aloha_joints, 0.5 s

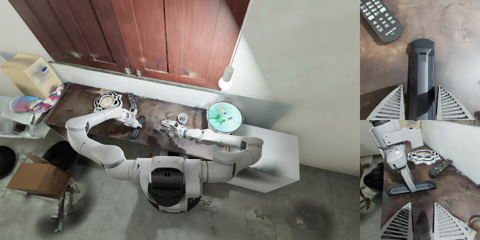R joints -38 -59 -91 -123 54 -12 -11, 437 98 139, 43 75 -50, 87 -49 0, 39. L joints 3 66 115 -99 -106 38 23, 502 304 29, 27 -7 -96, -28 -96 -1, 61. Camera -200 -41 1403, 49 0 -87, 2 -100 1
[0.050, 1.146, 2.005, -1.729, -1.847, 0.670, 0.400, 0.51, -0.667, -1.026, -1.587, -2.155, 0.947, -0.202, -0.193, 0.33]

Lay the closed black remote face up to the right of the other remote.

[0.060, 1.083, 2.003, -1.655, -1.859, 0.701, 0.374, 0.39, -0.667, -1.026, -1.587, -2.155, 0.947, -0.202, -0.193, 0.34]
